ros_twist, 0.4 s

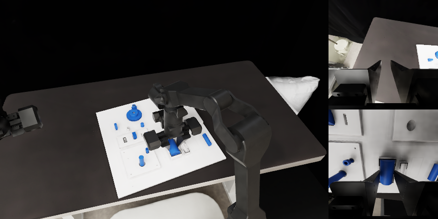R 325 -139 38, -1 0 -100, 16 -99 0, 30. L 370 318 201, 58 12 -81, 21 -98 1, 22. Camera -122 -4 708, 67 -16 -72, -23 -97 0

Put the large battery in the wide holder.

right_twist: {linear: {x: 0.000, y: -0.001, z: -0.003}, angular: {x: 0.00, y: 0.00, z: 0.00}}
right_gripper: {position: 0.043}
left_twist: {linear: {x: 0.000, y: 0.000, z: 0.000}, angular: {x: 0.00, y: 0.00, z: 0.00}}
left_gripper: {position: 0.022}
